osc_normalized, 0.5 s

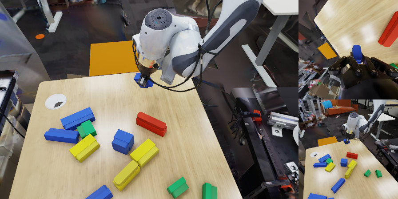R 595 -253 132, 12 -31 -94, 35 90 -25, 32. Camera 574 349 717, 0 -65 -76, -100 -1 1

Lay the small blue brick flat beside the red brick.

[-0.106, 0.343, 0.052, -0.012, 0.448, 0.325, 0.99]
